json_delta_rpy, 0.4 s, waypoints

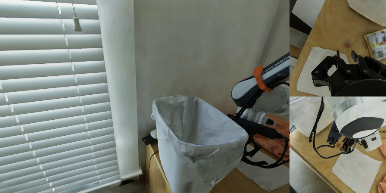R 524 -53 54, -16 30 -94, 91 41 -2, 46. Camera 256 429 506, 88 -27 -39, -29 -96 -1

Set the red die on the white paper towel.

{"arm": {"position": {"x": -2.5, "y": 22.5, "z": 4.7}, "rotation": {"roll": -0.6, "pitch": 0.1, "yaw": 0.8}}}
